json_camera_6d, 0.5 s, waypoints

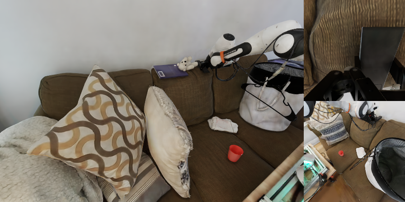R 415 -261 1261, -14 36 92, -96 17 -21, 43. Camera 855, 6 -82 -56
{"arm": {"position": [0.415, -0.261, 1.261], "rotation": [0.236, 0.918, -0.319, -0.962, 0.174, -0.212], "gripper": 0.043}}

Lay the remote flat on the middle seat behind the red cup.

{"arm": {"position": [0.449, -0.275, 1.224], "rotation": [0.235, 0.918, -0.320, -0.962, 0.173, -0.211], "gripper": 0.003}}
